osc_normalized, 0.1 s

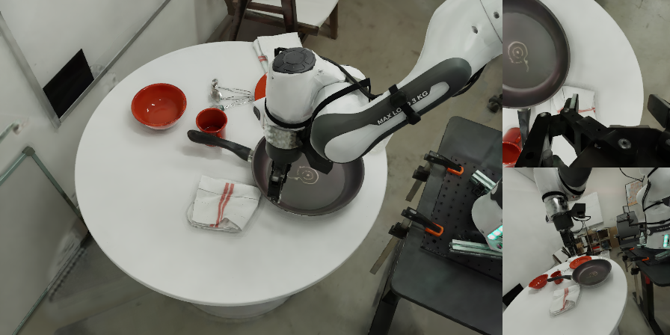R 491 261 275, -4 11 -99, -17 98 12, 88. Camera 303 766 1192, 24 -48 -84, -89 -46 0

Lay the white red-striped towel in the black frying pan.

[0.060, 0.007, -0.063, -0.007, -0.002, 0.014, -1.00]
